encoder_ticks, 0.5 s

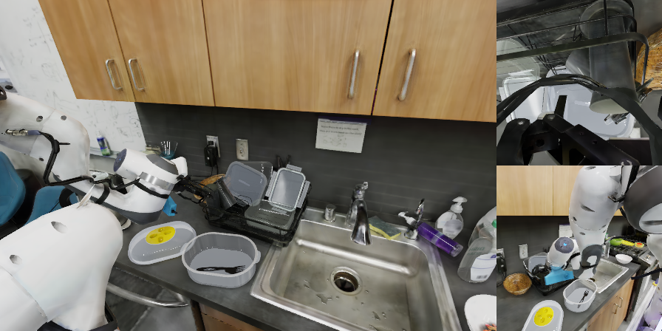R joints 87 54 -66 -141 -24 196 89, 576 145 187, 67 -26 -69, 35 93 0, 89. Camera -57 -327 697, 81 36 -47, 38 -92 -6
3040,2664,1292,445,1777,4279,3066,89

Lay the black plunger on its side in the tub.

2963,2737,1340,518,1794,4309,3079,89
